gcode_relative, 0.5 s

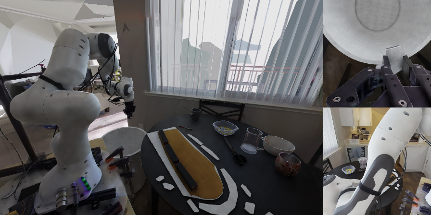R 404 494 106, 0 2 -100, 90 44 1, 25. Camera 57 -507 627, 52 76 -39, 83 -56 0

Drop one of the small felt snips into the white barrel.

G91 G1 X-0.1 Y-0.7 Z0.2 A0.0 B0.0 C0.0 S0.2
